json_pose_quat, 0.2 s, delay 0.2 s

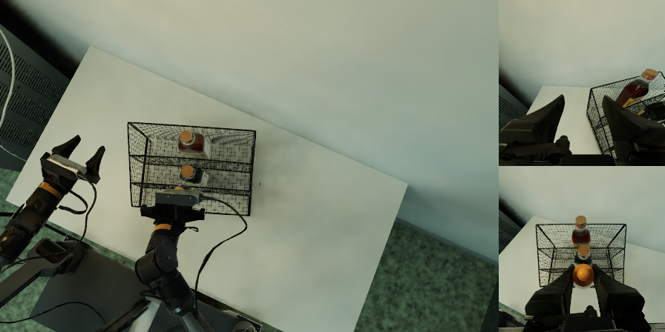R 309 11 337, 63 24 -74, 35 -94 0, 30. L 320 272 322, 92 1 -39, 1 -100 1, 61. Camera 316 -172 1250, 13 6 -99, 41 -91 0
{"right": {"position": [0.309, 0.011, 0.337], "rotation": [0.066, -0.917, -0.165, -0.358], "gripper": 0.030}, "left": {"position": [0.320, 0.272, 0.322], "rotation": [0.000, 0.832, 0.007, 0.554], "gripper": 0.061}}

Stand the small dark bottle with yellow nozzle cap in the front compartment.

{"right": {"position": [0.305, 0.012, 0.313], "rotation": [0.068, -0.916, -0.164, -0.359], "gripper": 0.000}, "left": {"gripper": 0.062}}
